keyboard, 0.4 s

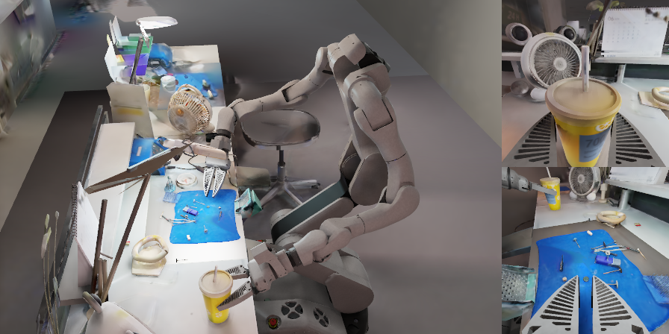R -160 1201 1568, -19 59 -79, -97 1 23, 21. L -100 1153 1015, -90 35 -25, -26 0 96, 99. Camera 1246, 0 56 83, 100 0 0

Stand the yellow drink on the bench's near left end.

R> f1 s4 q1 x1 L> d1 f2 s1 x7
